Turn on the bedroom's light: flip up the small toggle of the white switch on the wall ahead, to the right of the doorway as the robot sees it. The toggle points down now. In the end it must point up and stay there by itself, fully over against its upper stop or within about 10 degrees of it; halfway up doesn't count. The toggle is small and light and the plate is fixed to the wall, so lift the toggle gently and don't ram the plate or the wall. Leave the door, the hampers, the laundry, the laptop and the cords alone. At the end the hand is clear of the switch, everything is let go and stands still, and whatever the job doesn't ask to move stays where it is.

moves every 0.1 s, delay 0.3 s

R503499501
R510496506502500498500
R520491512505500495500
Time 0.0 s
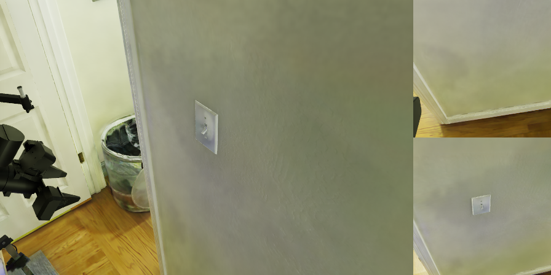C541 R422658387562566542557498418086

R530487517507500493500
R539484520509500491500
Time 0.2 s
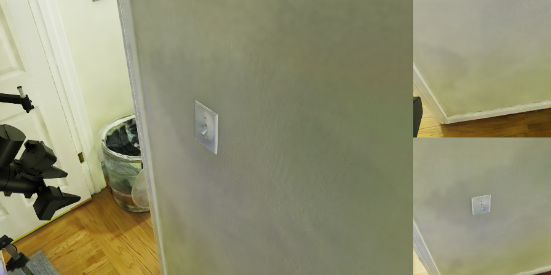C541 R423658387563565542557498418086

R545481522510500489500
R550479523511500487500
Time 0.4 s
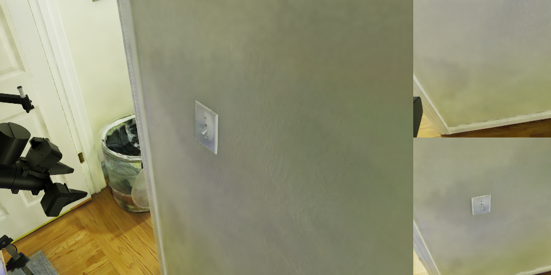C541 R429656391566560545557500418086

R552479522512500486500
R553480520512500486500
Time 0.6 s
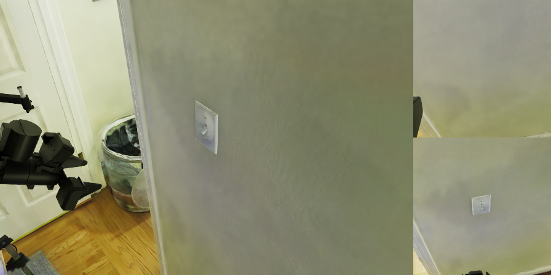C541 R438652395570552549557502418086

R552481518511499485500
R550483514510499485500
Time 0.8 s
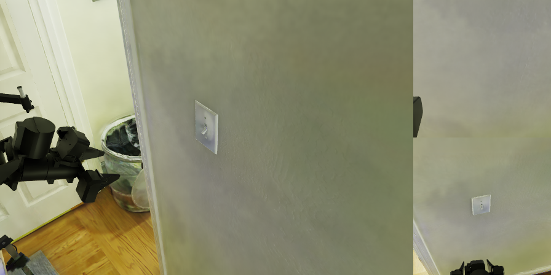C541 R449649400574541553557503418086

R546486511510499485500
R540487508509499485500
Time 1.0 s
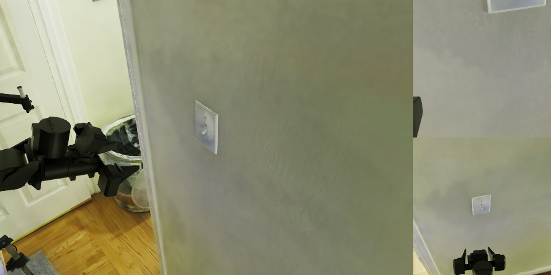C541 R460646404578530556557504418086

R535490505508500486500
R529493503506500488500
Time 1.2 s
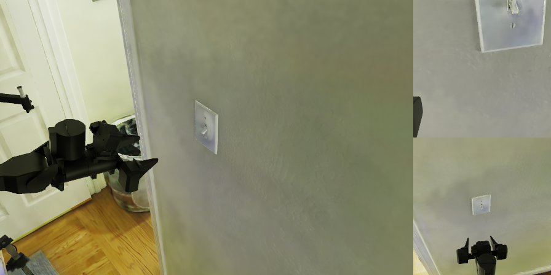C541 R469643406580518558558504419086

R522496501505499491500
R515495500504499493500
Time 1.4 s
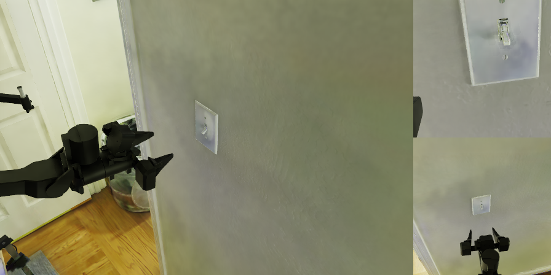C541 R477642407581507559559503419086

R508497501502499495500
R503498501
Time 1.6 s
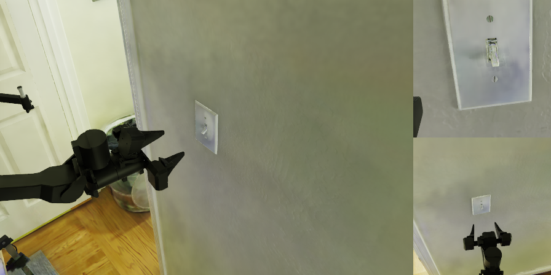C541 R482641408581499559559502419086

R501500501
hold
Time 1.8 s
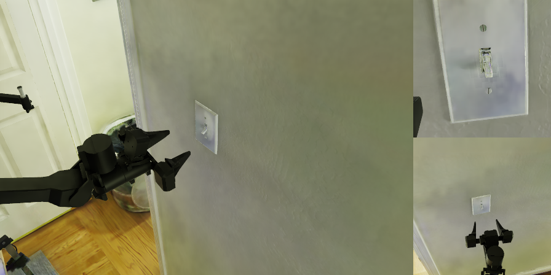C541 R484641407580496559559502420086

hold
hold
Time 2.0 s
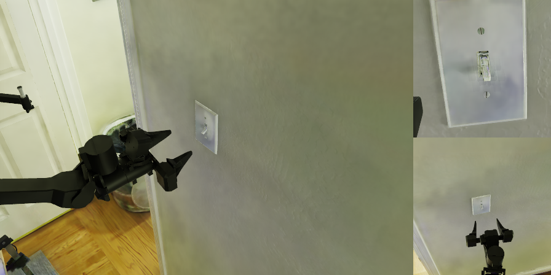C541 R484641407580494559560502420086

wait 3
R503502503500500500460
R507506507500500500460
R509507509500500500460
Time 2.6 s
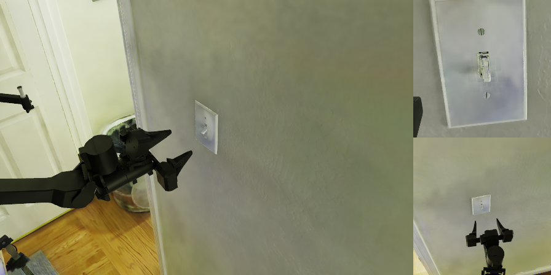C541 R484641408580494559560501420086

R507506508500500500460
R507505508500500500471
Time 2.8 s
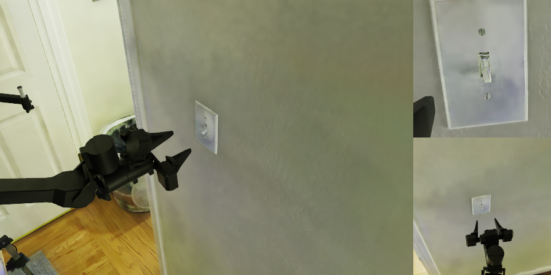C541 R485641409580494560560501420050

R509505509500500500484
R510506510
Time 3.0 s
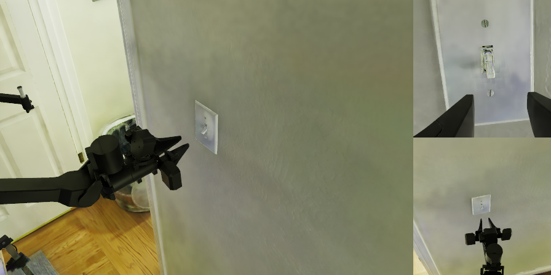C541 R487643411580495560560501420016

R510505509
R510504510
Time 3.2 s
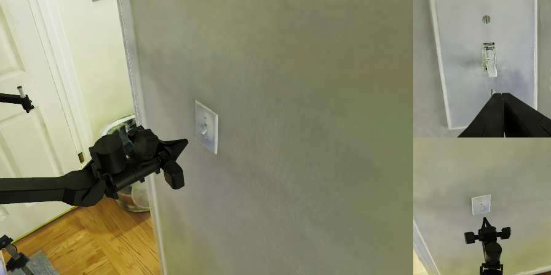C541 R489644412580494560560501420000

R509502509
R509502508
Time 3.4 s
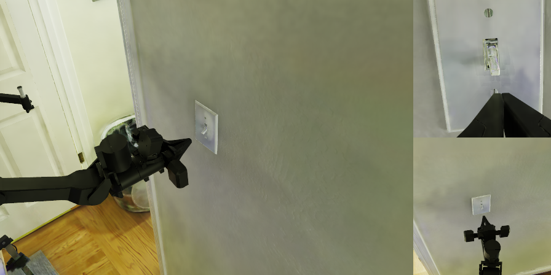C541 R491645414580494560560501420000

R510502509
R510501508
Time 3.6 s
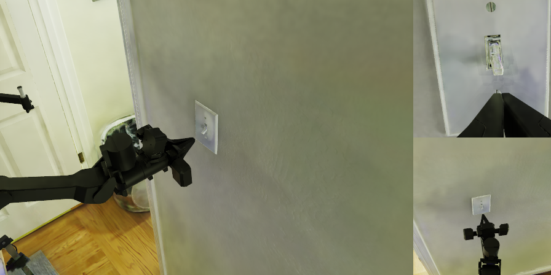C541 R493646416580495560560501420000

R508502508
R506500504
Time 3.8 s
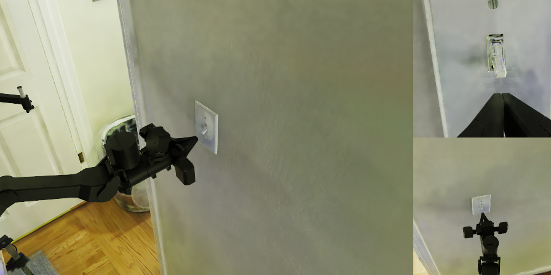C541 R495646418580494560560501420000

R504498503
R501495502
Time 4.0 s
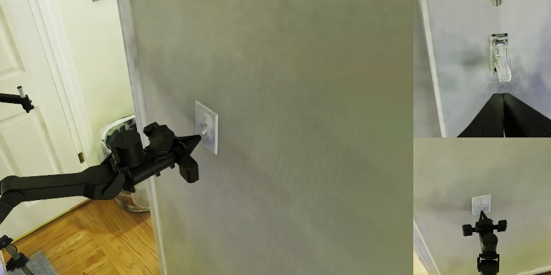C541 R496647419580495560560501420000

R500493500
R500494500
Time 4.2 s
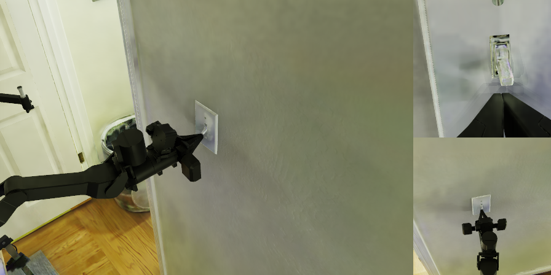C541 R497646420580495560560501420000

R499493500
R498491499
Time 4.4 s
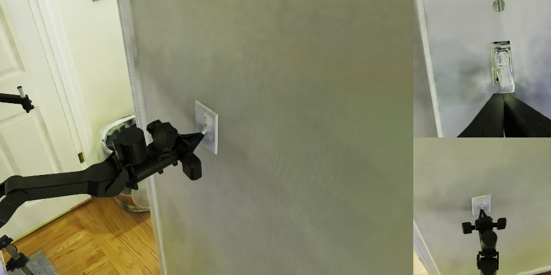C541 R497646420580495560560501420000

R498490498
R497489497
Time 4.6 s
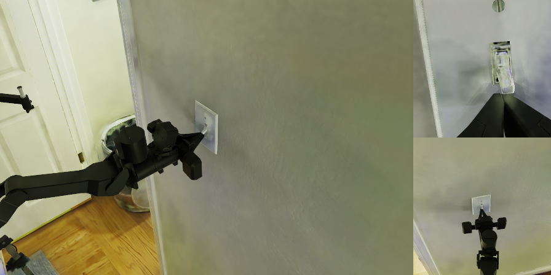C541 R498646420580496560560502420000

R496488497
R493487495
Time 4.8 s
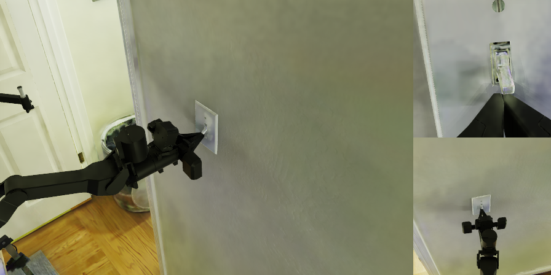C541 R497646420580497560560502420000

R491486493
R485483486501500500540
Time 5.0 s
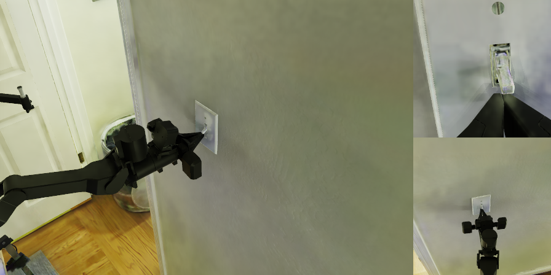C541 R497644420580497560560502420000

R479482482500500501540
R474478478500501500540
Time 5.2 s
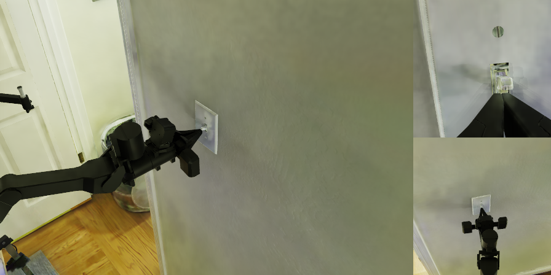C541 R495639418580495560560501420000

R472474476500500500540
R483486486500500500538
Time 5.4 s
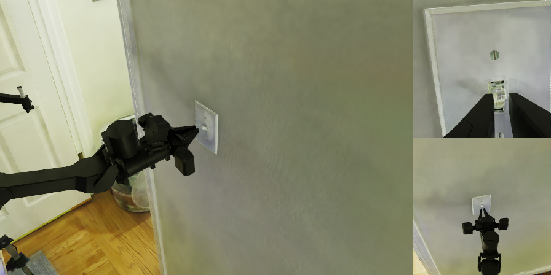C541 R491636414580495560560501420030

R495496494500500500526
R500502501500500501505
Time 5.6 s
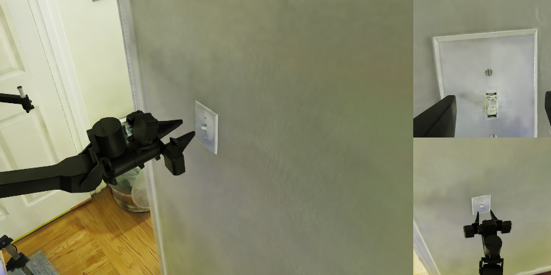C541 R486630410580494559559501420060

R500502501
hold
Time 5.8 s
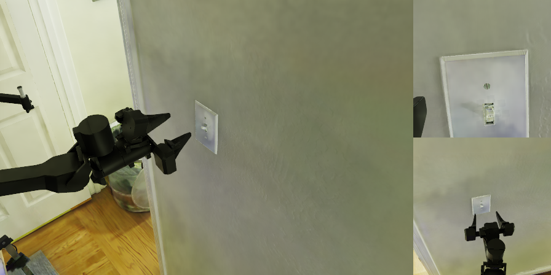C541 R484628408580494559560501420087

hold
hold
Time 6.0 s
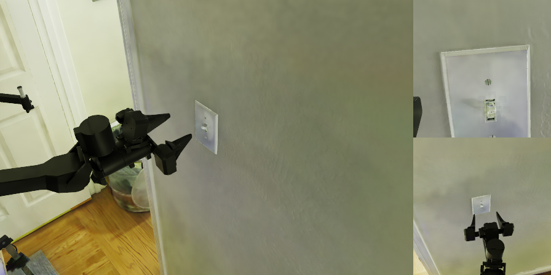C541 R484629409580495560560501420086

hold
hold
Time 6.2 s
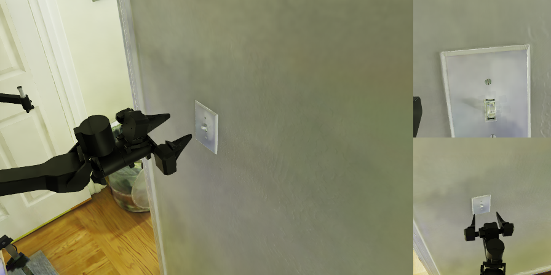C541 R484629409580495560560501420086

hold
hold
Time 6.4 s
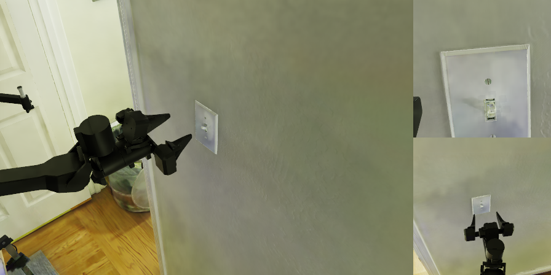C541 R484629409580495560560501420086

hold
hold
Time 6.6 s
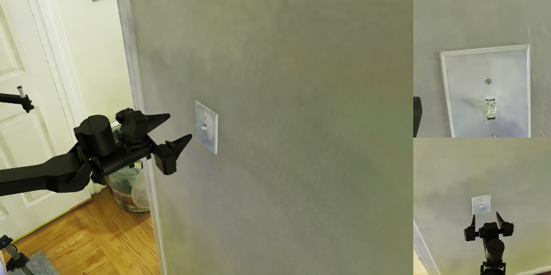C541 R484629409580495560560501420086

hold
hold
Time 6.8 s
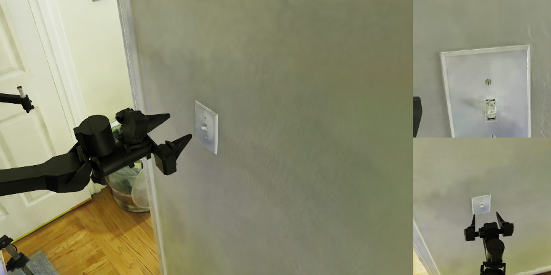C541 R484629409580495560560501420086

hold
hold
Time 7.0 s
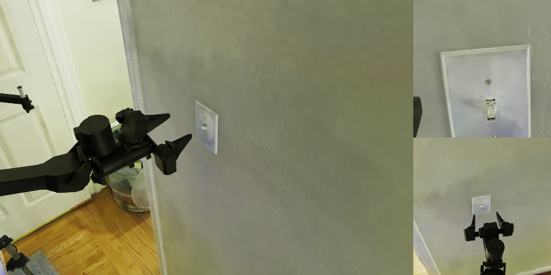C541 R484629409580495560560502420086

hold
hold
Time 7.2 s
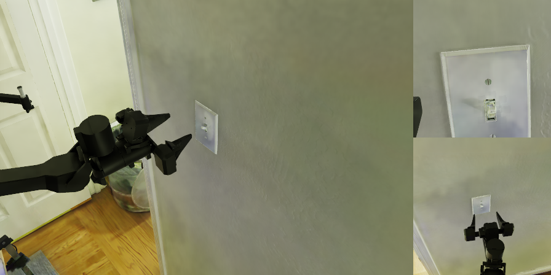C541 R484629409580495560560502420086

done
